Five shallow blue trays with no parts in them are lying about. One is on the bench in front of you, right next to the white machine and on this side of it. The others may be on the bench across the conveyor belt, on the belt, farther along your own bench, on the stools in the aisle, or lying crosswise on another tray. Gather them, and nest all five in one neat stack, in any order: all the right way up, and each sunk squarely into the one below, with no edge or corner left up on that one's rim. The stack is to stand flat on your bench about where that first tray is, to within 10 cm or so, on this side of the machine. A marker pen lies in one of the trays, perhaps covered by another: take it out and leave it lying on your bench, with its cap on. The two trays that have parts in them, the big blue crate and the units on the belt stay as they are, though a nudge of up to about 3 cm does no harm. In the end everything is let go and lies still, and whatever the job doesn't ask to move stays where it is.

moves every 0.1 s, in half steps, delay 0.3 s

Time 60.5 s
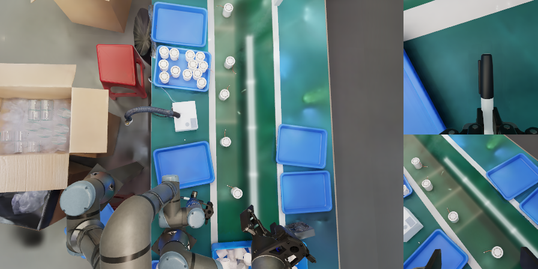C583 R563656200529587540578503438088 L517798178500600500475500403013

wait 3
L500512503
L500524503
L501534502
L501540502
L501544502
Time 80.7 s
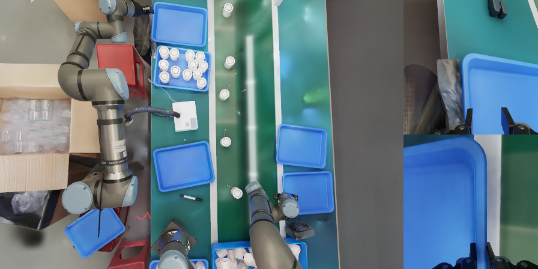C583 R658799180540592500408540499013 L460788446551574544585449488035

R500494500
R500496500
hold
hold
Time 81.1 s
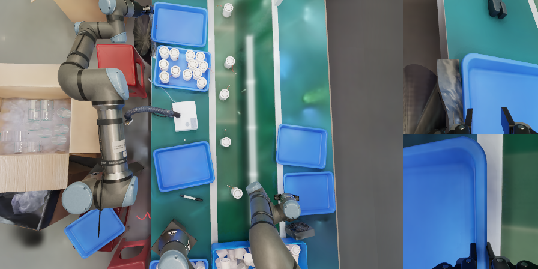C583 R658797180540592500408540499013 L460788446551574544585449488035

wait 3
R498498501500498500490
R490488507500492500490
R480472517500482503490
R467452526498470504490
R449432536496458505490
R432414543495446506490
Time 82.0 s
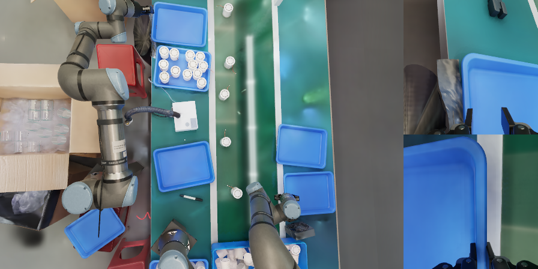C583 R658796180539592500408539498013 L460788446551574544585449488035

R414398548495434506490
R396386554495422503490
R379376553495414503490
R361370553496406501490
